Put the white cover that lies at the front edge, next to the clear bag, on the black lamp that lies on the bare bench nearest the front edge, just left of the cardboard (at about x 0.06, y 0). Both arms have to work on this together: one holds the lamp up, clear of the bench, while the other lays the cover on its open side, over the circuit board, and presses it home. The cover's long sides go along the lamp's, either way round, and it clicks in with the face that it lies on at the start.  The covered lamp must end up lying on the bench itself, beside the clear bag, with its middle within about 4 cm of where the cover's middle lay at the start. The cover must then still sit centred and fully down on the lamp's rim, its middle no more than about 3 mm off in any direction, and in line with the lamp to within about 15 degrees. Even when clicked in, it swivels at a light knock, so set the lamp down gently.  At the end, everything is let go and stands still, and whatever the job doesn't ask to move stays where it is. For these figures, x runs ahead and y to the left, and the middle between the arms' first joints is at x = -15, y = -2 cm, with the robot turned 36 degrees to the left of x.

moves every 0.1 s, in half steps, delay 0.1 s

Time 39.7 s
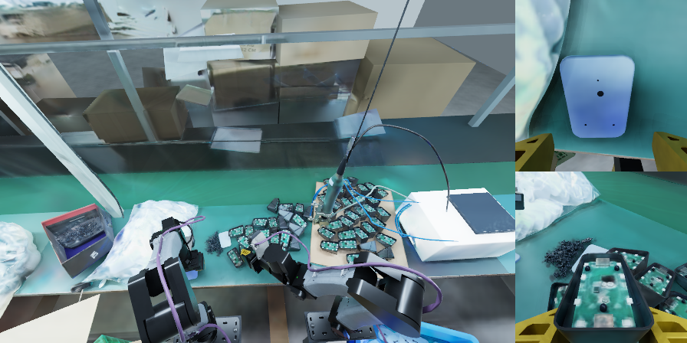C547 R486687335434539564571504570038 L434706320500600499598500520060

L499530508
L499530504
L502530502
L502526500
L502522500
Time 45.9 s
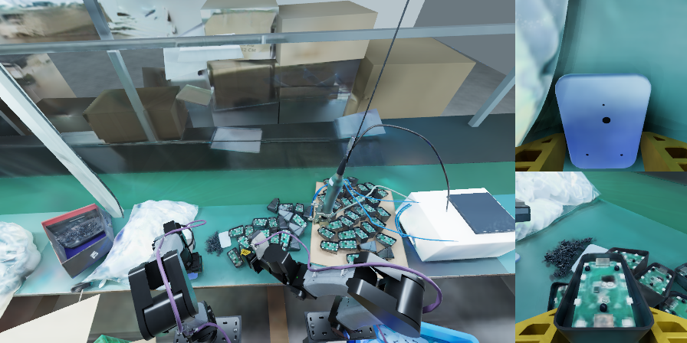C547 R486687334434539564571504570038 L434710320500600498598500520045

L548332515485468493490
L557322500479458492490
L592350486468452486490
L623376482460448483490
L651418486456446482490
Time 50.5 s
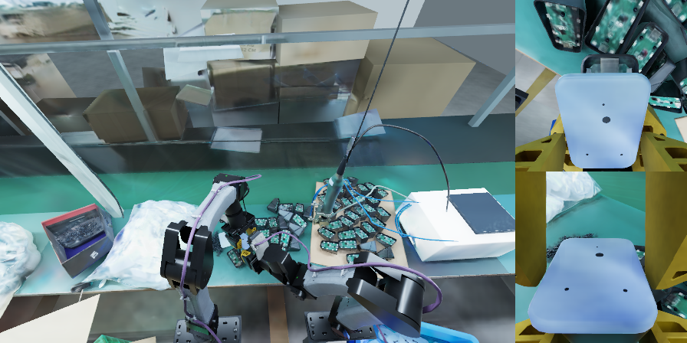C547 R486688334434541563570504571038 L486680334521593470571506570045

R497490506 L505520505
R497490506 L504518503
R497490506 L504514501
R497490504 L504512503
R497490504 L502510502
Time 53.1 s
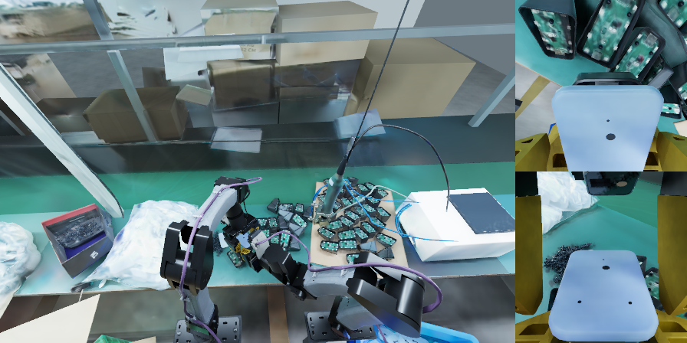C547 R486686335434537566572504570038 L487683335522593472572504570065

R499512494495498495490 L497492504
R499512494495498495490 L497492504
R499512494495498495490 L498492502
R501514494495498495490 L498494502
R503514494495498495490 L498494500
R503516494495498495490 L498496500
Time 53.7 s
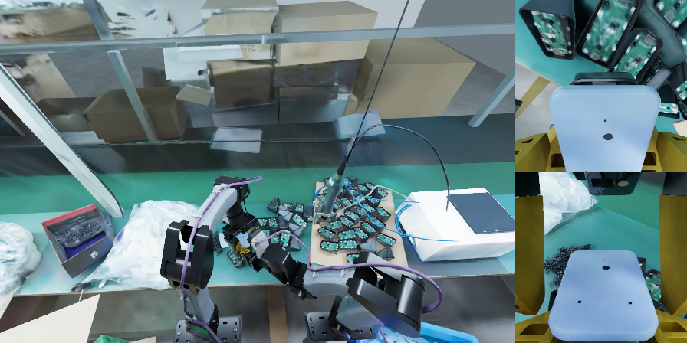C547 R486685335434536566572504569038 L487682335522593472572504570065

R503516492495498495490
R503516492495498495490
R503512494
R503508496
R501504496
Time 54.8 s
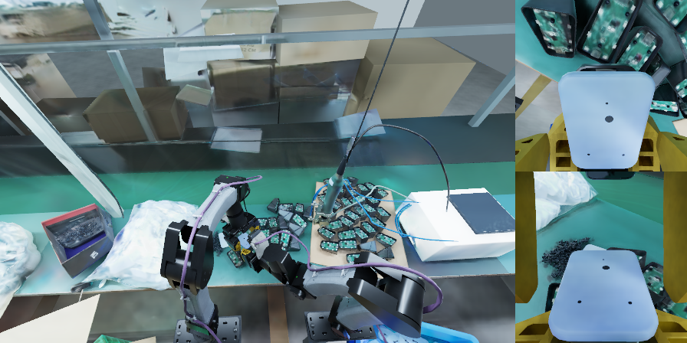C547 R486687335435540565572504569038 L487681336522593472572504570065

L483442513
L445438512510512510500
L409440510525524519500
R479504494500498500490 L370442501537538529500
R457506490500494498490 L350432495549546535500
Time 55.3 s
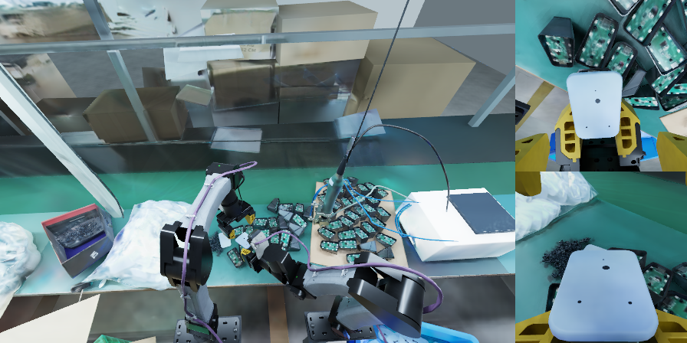C547 R486687335435539565572504569038 L480671342518596481575499567065

R418508483501492496490 L344422498558554537500
R389510482501490494490 L343428504562558540500
R377510482503492494490 L362448512556556539500
R381514485503496492490 L380462525554552536500
R387520486502498490490 L412470537547544531500
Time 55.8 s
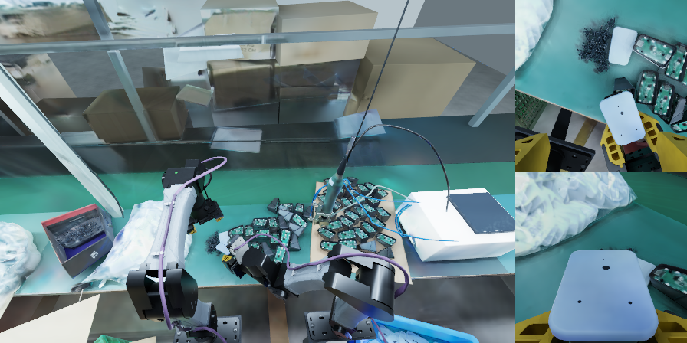C547 R467687329428540557563503577038 L453658340499600509589497545065

R389526486500498488490 L432472541542536526500
R393538485501498486490 L458478539533526518500
R393550483501498484490 L474484534528518513500
R425580489501500484490 L484488530523510510500
R452602493501502484490 L489488526521506508500
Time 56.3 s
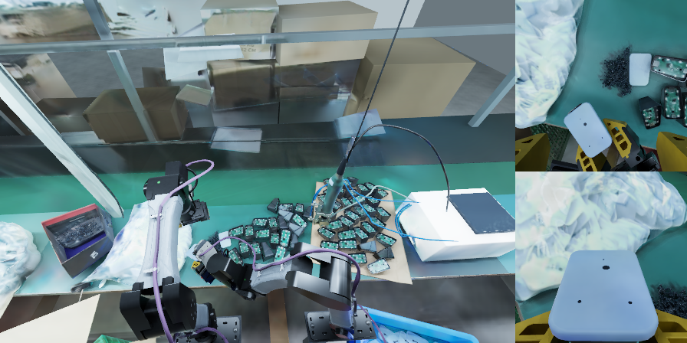C547 R440689323425541551557502582038 L444656342493597522596500528065

R487610504501506486490 L489486525521502506500
R495596507503506492490 L490486523521502506500
R494558509504506501490 L490486523519500506500
R492536509505506507490 L492488521515500505500
R494524509505506507490 L493494519509500504500
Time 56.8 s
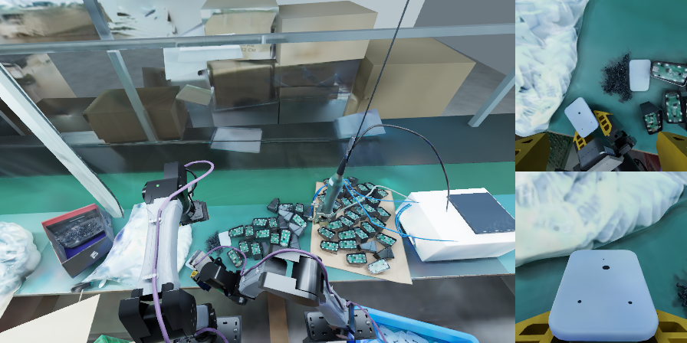C547 R439705323428548550556499583038 L443654343492595529596500527065

R497528508505506505490 L496500513
R501530506504506501490 L497500508
R503532507504506499490
R503528507504506499490
R503526507504506499490
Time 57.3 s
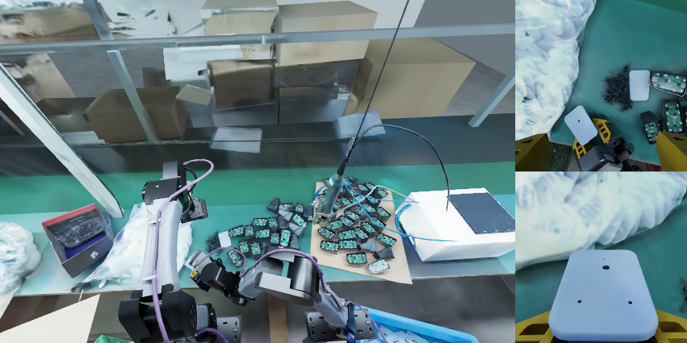C547 R438706323427546550556500583038 L442654345491595531596501527065

R505524505504506499490
R505524505504506499490
R505526505503506496490
R506524503503504496490
R504514503
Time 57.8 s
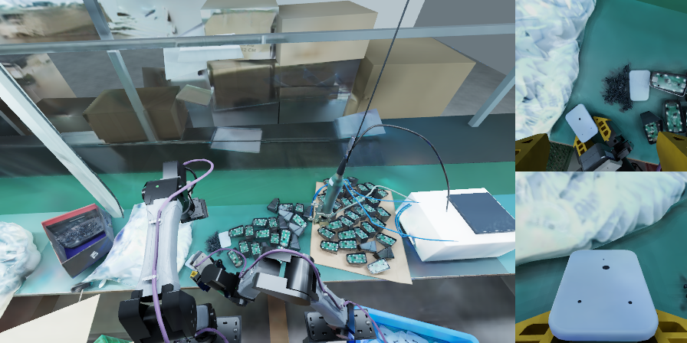C547 R438708324427545552558499582038 L442654345491595531596501527065

R504512501
R504510501
R506510501
R506510501
R506510501
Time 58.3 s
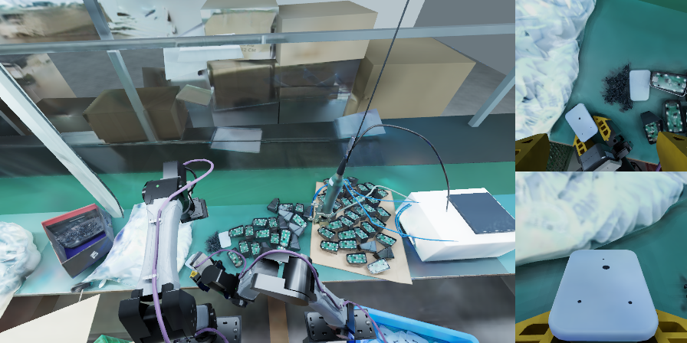C547 R438708324427544553558499581038 L442654345491595531596501527065

R504510501
R504510501
R504510501
R504510501
R504510499
R504510499499500496516
R504510499499500496516
R504508499499500496513
hold
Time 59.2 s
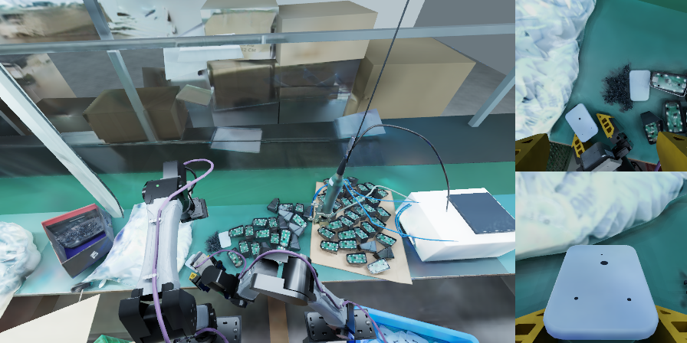C547 R438709324428544553559499581052 L442654345491595531596501527065

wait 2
R510492492
R517482485
R531456477
R540428471
R529398475
R508372487503502509500
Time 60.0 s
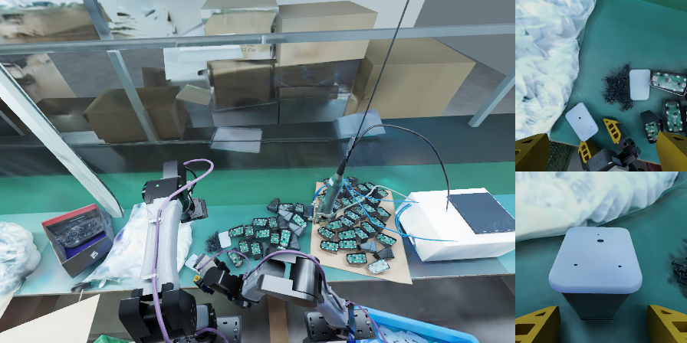C547 R444706320430550551557496582053 L442654345491595531596501527065

R496376497504502513500
R494394501502504513500
R489420502502502513500
R487432502503502515500
R485436503503502517500
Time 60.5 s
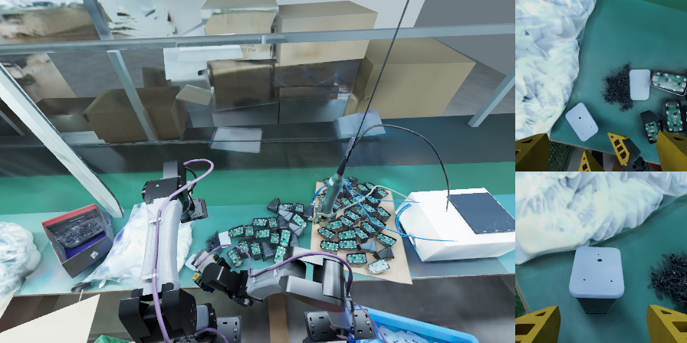C547 R446697320432552551557495582053 L442654345491595531596501527065

R483432503505502519500
R481430505504502521500
R479426504504502523500
R479432504504502521500
R483446503503502517500
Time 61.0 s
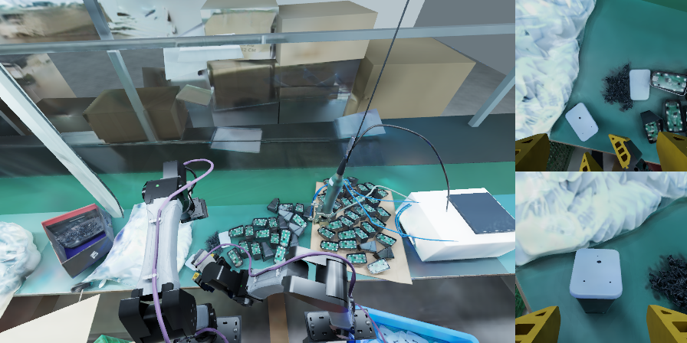C547 R445693320430550552558496582053 L442654345491595531596501527065

R489472502502502511500
R494490499501502506500
hold
hold
hold
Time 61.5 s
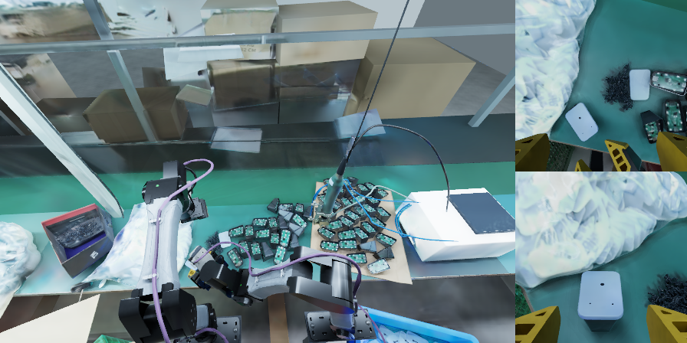C547 R443688320428545553559498581053 L442654345491595531596501527065

R500506500
R502508500
R502508500
R502508500
R502510500
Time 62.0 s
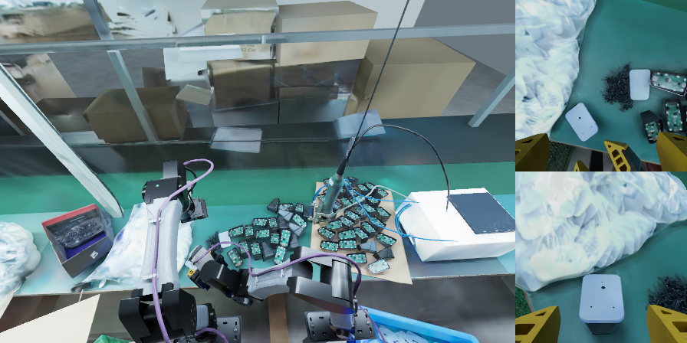C547 R443688320428544553559498581053 L442654345491595531596501527065

R502508500
R502510500
R502510500
R502508500
R502508500
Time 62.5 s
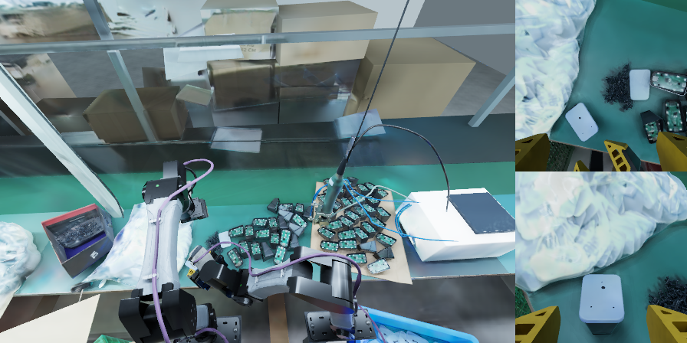C547 R443688320428544553559498581053 L442654345491595531596501527065

R502508500
R502508500
R502508500
R502508500
R502508500
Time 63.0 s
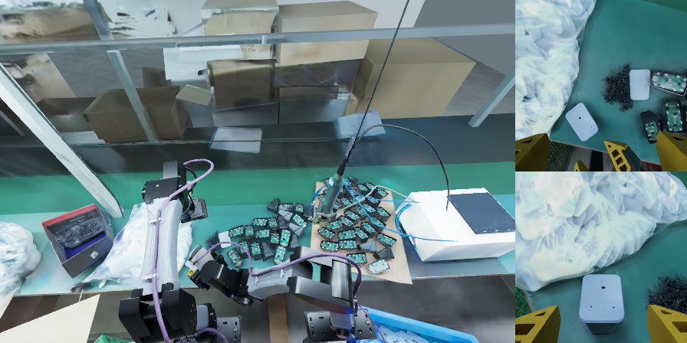C547 R443688320428545553559498581053 L442654345491595531596501527065

R502508500
done
